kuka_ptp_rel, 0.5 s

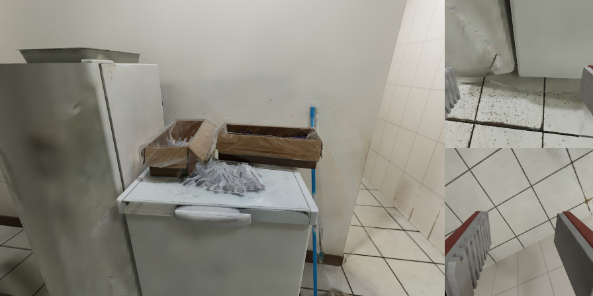R joints 23 40 -72 4 -37 -107 74, 321 -882 113, 2 -2 -100, 79 -62 2, 36. L joints -78 -88 106 -106 16 49 -19, 540 387 -281, 74 0 -68, -2 -100 -3, 70. Torso joints 481. Base. Head 0 21. Camera 91 -3 463, 93 2 -36, 1 -100 -1

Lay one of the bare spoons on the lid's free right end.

R: PTP_REL {A1 -0.70, A2 -0.09, A3 -3.00, A4 0.45, A5 3.55, A6 -0.09, A7 0.00}
L: PTP_REL {A1 0.00, A2 -0.04, A3 0.00, A4 0.19, A5 0.03, A6 -0.20, A7 0.02}
SET_torso({t1 26.3})
